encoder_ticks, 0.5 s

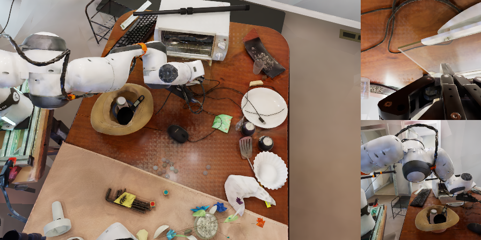R joints -25 73 42 -81 -9 167 -60, 802 159 83, 42 51 -76, -77 63 0, 0. Camera 660 -554 1078, 4 43 -90, 100 -8 0
1762,2879,2525,1131,1943,3952,1364,0

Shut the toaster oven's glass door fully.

1701,2965,2571,1235,1935,3849,1240,0
